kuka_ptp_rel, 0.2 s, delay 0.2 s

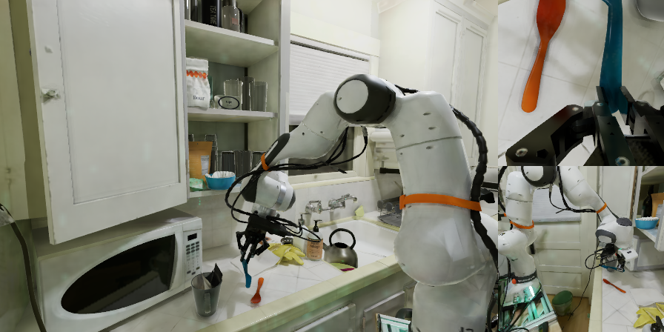R joints -38 15 12 -130 36 150 2, 528 -218 112, 30 22 -93, 81 46 37, 18. Camera 179 560 541, 39 -91 -10, -92 -39 0

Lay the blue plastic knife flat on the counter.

PTP_REL {A1 2.05, A2 2.55, A3 -2.27, A4 1.90, A5 -2.84, A6 -0.83, A7 5.91}
GRIP(0.0)
